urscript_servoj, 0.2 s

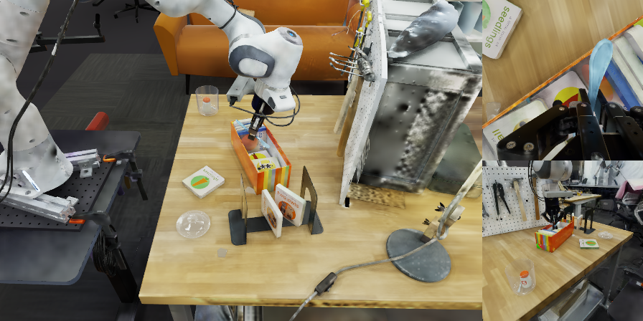R joints 18 40 -7 -94 15 119 17, 604 162 102, -26 11 -96, 27 96 3, 11. Camera 595 -657 724, -2 74 -67, 100 3 0
servoj([0.3056, 0.6924, -0.1145, -1.6422, 0.2657, 2.0840, 0.2943])
rq_move(223)

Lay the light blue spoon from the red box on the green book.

servoj([0.3088, 0.6591, -0.1171, -1.6708, 0.2632, 2.0845, 0.2994])
rq_move(255)
